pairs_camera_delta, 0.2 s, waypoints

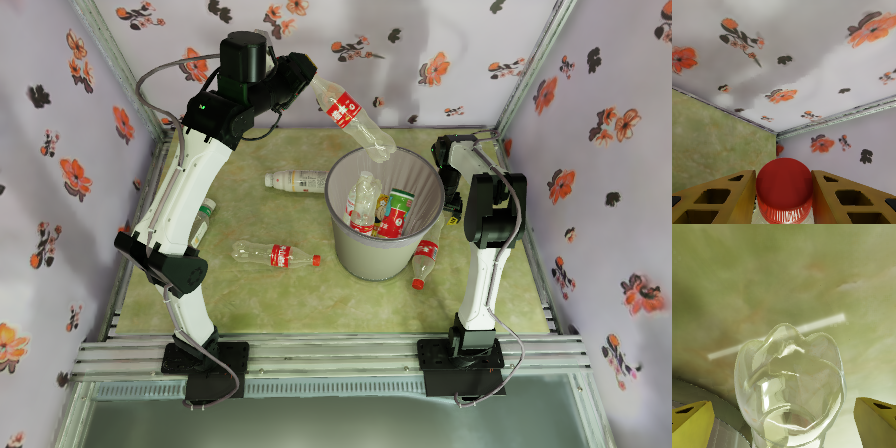R 277 -19 1044, -6 67 74, 95 26 -16, 74. L -61 -293 723, 50 -54 68, 58 -37 -72, 28. Camera 942, 0 -51 -86

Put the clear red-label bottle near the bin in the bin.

R: position x=+0 y=+6 z=+16 rotation rx=+1.2 ry=+0.7 rz=+0.7 grip=+1 | L: position x=+19 y=+5 z=-54 rotation rx=+10.4 ry=-1.3 rz=+5.3 grip=-6
